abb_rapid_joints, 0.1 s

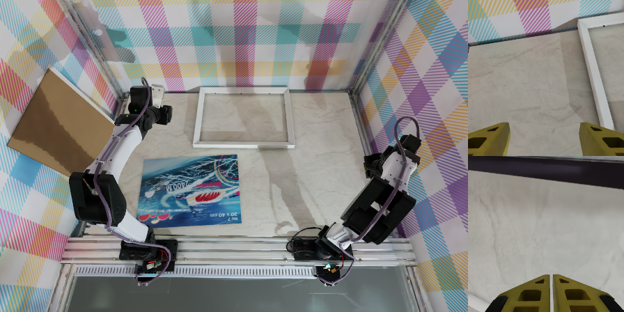R joints -41 84 59 -46 -13 45, 261 -488 107, 37 -5 -93, -93 -10 -36, 0. L joints -5 91 76 -25 -5 6, 463 279 227, 77 2 -64, -9 -99 -13, 51. Camera -167 -23 960, 50 3 -86, 0 -100 -3
T_ROB_R: MoveAbsJ [-41.2,84.3,58.7,-45.8,-12.6,45.5], vmax, fine, tool0;
T_ROB_R: g_MoveTo 0.0;
T_ROB_L: MoveAbsJ [-4.9,90.7,76.1,-24.6,-4.8,6.1], vmax, fine, tool0;
T_ROB_L: g_MoveTo 50.6;

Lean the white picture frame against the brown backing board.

T_ROB_L: MoveAbsJ [-8.3,96.0,74.9,-18.0,-9.3,0.4], vmax, fine, tool0;
T_ROB_L: g_MoveTo 55.7;
